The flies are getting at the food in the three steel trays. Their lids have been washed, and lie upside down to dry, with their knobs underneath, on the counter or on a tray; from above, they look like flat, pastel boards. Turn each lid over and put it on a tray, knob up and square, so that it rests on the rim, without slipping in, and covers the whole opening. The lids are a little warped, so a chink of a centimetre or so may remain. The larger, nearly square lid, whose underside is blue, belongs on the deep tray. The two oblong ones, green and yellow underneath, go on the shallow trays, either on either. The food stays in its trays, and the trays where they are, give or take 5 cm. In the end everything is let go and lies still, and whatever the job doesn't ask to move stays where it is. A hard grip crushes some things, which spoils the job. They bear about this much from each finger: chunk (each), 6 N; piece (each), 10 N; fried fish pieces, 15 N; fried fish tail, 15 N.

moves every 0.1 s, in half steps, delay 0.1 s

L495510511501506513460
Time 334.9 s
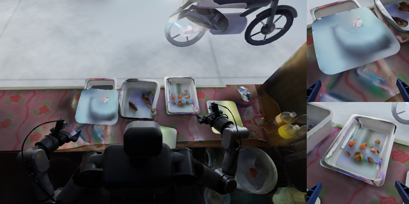C561 R588756375466559573591501542101e600750271 L386756346530558576593501463101e387748245

L490518522502512526460
L488528535504520541474e477466502
L484534542504526551492e474456499
L485546536502530554500
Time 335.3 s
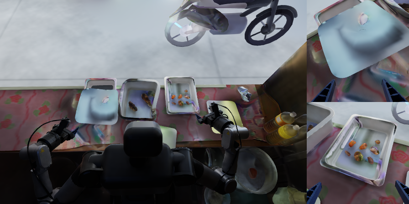C561 R588756375466559573591501542101e600750271 L382761353522564574583529451061e384746247

L489544538506534555500
L493540539510536550500
L494538534510536546500e494502513
L495536528513536542500e498506506
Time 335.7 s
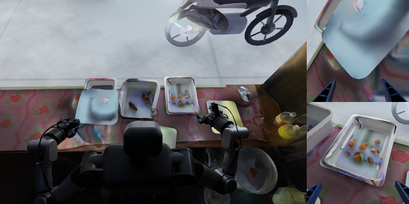C561 R588756375466559573591501542101e600750271 L380769360516566574554557438061e382745250

L497536522512536539500
L499532519514534533500
L500530517516534530500
L502528511518534527500
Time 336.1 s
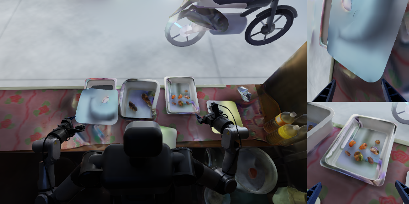C561 R588756375466559573591501542101e600750271 L379775365517563576516574435061e383747250

L504524508519532522500
L505518503520528513500
L506512499522528510500
L504508493521524505500
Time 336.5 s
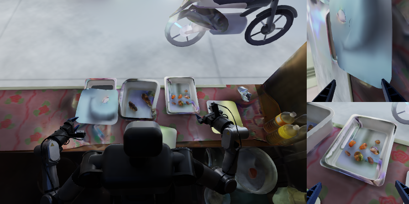C561 R588756375466559573591501542101e600750271 L380779366527554580488584447061e386753250

L504506491521522497500
L500500493518516498500
L499496494514508497500
L499496497508504498500
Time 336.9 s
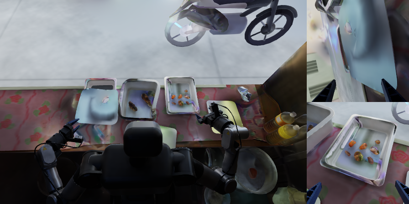C561 R588756375466559573591501542101e600750271 L381780364539542582481591463061e390758252

hold
hold
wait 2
L501524503509500494500
L504548505519500489500
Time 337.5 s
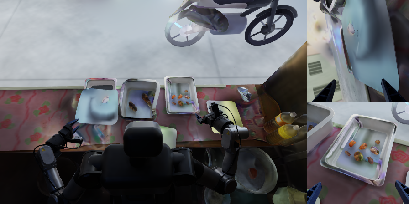C561 R588756375466559573591501542101e600750271 L381781365540538584481593467061e394762254

L512580511529500481500
L512596518537500477500
L521586533533500476500
L527562550528500480500
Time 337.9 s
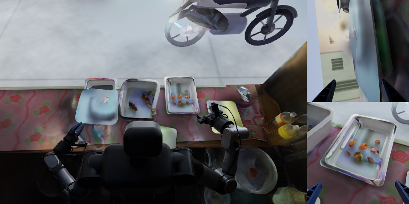C561 R588756375466559573591501542101e600750271 L383799368543512589493599490061e402773263

L528530555517500490500
L526510554503500495500
L524502547e492500516
L526502544e492498512
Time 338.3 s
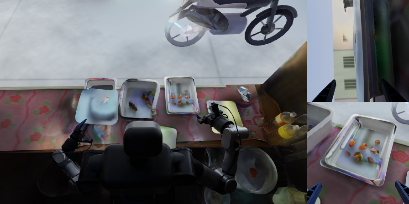C561 R588756375466559573591501542101e600750271 L388802379543503590498600498061e405777273

L522504532
L517500528
L509502516500500500460
L506502506500500500460
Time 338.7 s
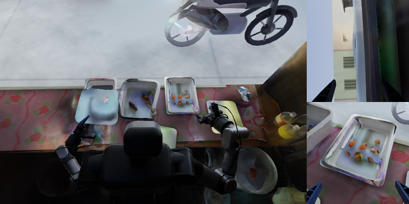C561 R588756375466559573591501542101e600750271 L391803384544503590498600498047e404777275

L502502501500500500460
L502502501500500500473
L502500501500502500487
L501504498499502502492
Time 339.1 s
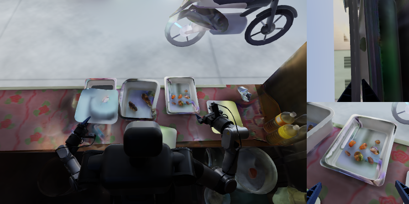C561 R588756375466559573591501542101e600750271 L391802384543502590499600498009e404777276

L501504498499500502492
L501504498500500500492
L501506498
L501504498
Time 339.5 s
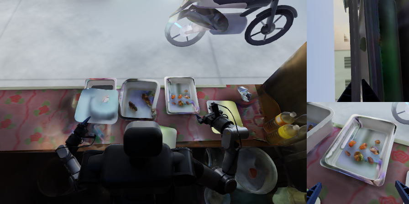C561 R588756375466559573591501542101e600750271 L391803384543502590499600498009e404777276

hold
hold
R481484507500490493460 L497486498499500502492
R461466512501482488460 L492468497
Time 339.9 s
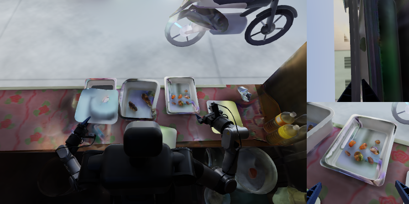C561 R588756375465559573590500543094e601749272 L391802384544503590498600498009e404777275

R437448515502472482474e542426524 L493440496500502500492
R425440515501468477493e547404527 L496420495504502498493
R417442512500464471500 L514384493516508487493
R407436512503462473500 L525362488524512475493
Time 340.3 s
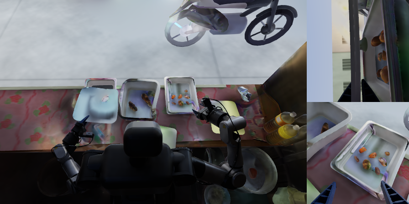C561 R572743378459565564577486562062e609733279 L392788382547500588501600499008e403776271

R407438512507466478500e521404551 L536356483530518470493
R412444513507470483500e513402542 L538360480532520466493
R418456507505472486500 L539364478533522462493
R420456508507474490500 L538364475534524460493
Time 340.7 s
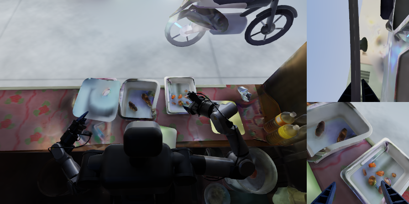C561 R553731381453567557558475577062e612715289 L401762378556472578526595516008e404777272

R420460508511476495500 L536370471534526460493
R422462508510478499500 L536372469535530459493
R422468505508480503500 L532380466533534455493e504506529
R422468508511482505500 L531386465531536454493e504504529
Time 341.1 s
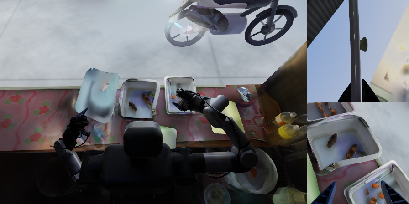C561 R538724382445564554546469583062e611704295 L407741372557443559553581526008e407779277

R425472505510482509500 L525400466526540455493
R426476503508484513500 L521404466525544452493
R432478505509488516500 L513420470521548451493
R434482501510488517500 L511434473515552452493e512504532
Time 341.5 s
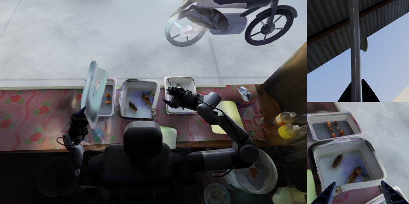C561 R520717384432553551539466586062e609695298 L413721365545416529586550512008e410780285

R441484499508490520500 L503452481507554454493e506500523
R446488497507492522500 L502466487503556456493
R452490496509494523500 L496480495499556458493
R453494495506496523500 L494492498497558462493
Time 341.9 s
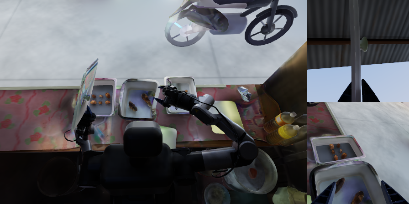C561 R510713384423539550538465586062e607692299 L414715363527405515595524480008e413781289

R457496493505496525500 L494506506492560466493e499500502
R461498490503496524500 L495514511488560468493e492498494
R463502490500498524500 L499528516481560471493
R466502489497500519500 L498536521477558473493
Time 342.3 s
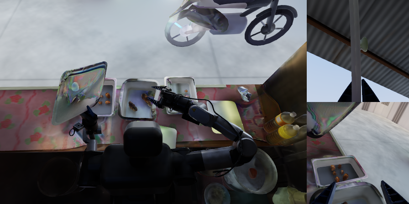C561 R501710382416521549541468585062e607691300 L414717365510402515580499439008e414781289

R476508496499500519500 L495520514487532484493
R473514494498498521500 L497526515486532486493
R467516492499498526500 L502542523476550479493
R456520487497496527500e486496542 L509560530467554480493
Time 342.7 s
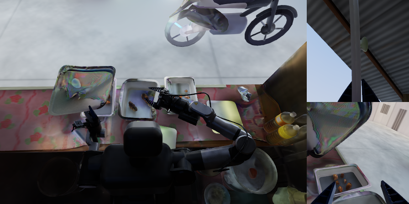C561 R496710379412514546541471586062e606689302 L416726370504405530550476417008e412781285

R452522489497498527500e481492553 L510562528465552484493
R450530493495500525500e476488561 L514568526462550489493
R449538497492500519500e471488568 L518570524462550491493
R449552497489500512500e467488570 L521570519459550496493
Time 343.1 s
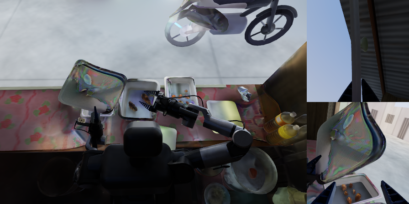C561 R488712376409504542539476589062e603688309 L420742375513416553513449415008e405778278

R452560489486496503500e467490563 L523570516458548501493
R460562480484492494500 L528570505458548505493e447464479
R466556482487492494500 L532568500459548511493e444460486
R471568483484494492500 L532562488460546516493
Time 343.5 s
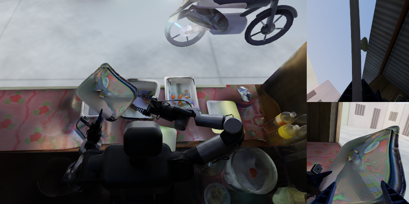C561 R480722374408508538537483591062e597686319 L427756377536435567490426433008e395771275

R475578483483496489500 L533556479463546519493
R481588482483498486500 L536546469465548520493
R485594480480498484500 L536540464465550523493
R490600476479498481500 L536530457467550524493
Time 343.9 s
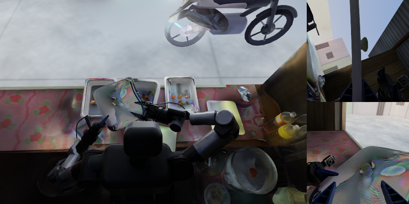C561 R475741370409522534533492594062e590685328 L436772370572467561485407467008e380757277

R493602478481500478500 L537524452470550523493
R499594480481502478500e443480539 L532516452471544521493
R502584479486500478500e440478535 L529510454474538521493
R506564484491500482500 L517504468482528517493
